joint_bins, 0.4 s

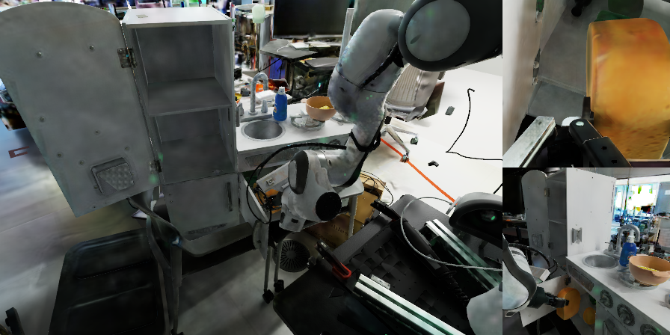R joints 9 49 2 -116 -148 139 -29, 640 70 109, 80 -18 -57, -6 -97 22, 49. Camera 97 538 744, 66 -46 -59, -58 -82 -1

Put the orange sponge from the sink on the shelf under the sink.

122 146 128 156 116 129 123 25
